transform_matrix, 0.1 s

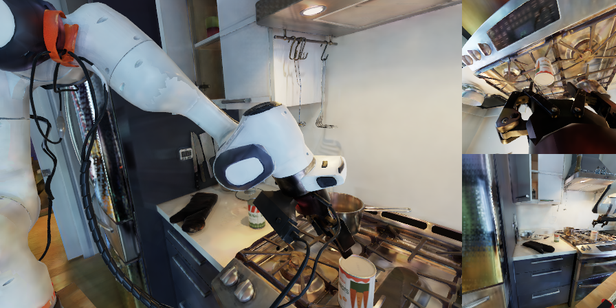R 460 -460 222, 32 -30 -90, 63 77 -4, 84. Camera -8 -572 552, 75 62 -24, 62 -78 -8
matrix: -0.708 0.632 0.317 0.460 0.556 0.774 -0.301 -0.460 -0.435 -0.037 -0.900 0.222; gripper: 0.084

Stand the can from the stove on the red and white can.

matrix: -0.703 0.634 0.322 0.463 0.575 0.773 -0.269 -0.456 -0.419 -0.004 -0.908 0.214
